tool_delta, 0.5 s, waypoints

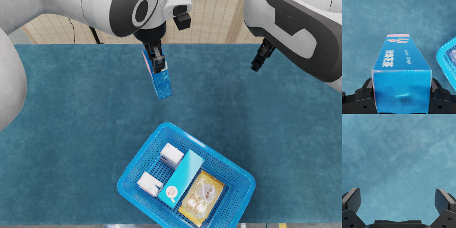R 261 548 406, 0 100 0, 58 0 81, 85. L -45 512 369, 2 100 -1, 35 -2 -94, 48. Camera 824, 0 92 39, 100 0 0

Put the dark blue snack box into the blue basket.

R500500500500500500499 L451635464502498569499
